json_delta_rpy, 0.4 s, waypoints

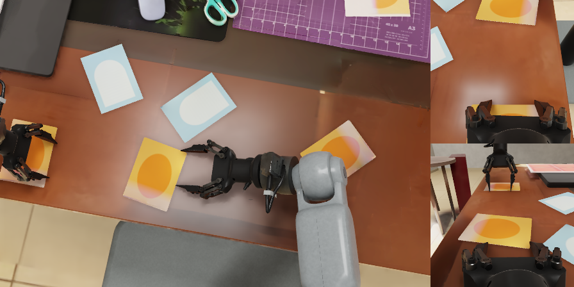R 360 76 7, -5 90 -43, 100 6 1, 76. L 325 356 9, 1 -43 -90, -100 -3 0, 76. Camera 128 -39 1301, 22 4 -97, 19 -98 0

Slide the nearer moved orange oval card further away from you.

{"right": {"position": {"x": -5.0, "y": 23.9, "z": -2.9}, "rotation": {"roll": -0.5, "pitch": 0.1, "yaw": -0.4}, "grip": 0.83}, "left": {"position": {"x": -3.5, "y": 13.9, "z": -3.9}, "rotation": {"roll": 1.0, "pitch": 0.5, "yaw": 0.0}, "grip": 0.84}}
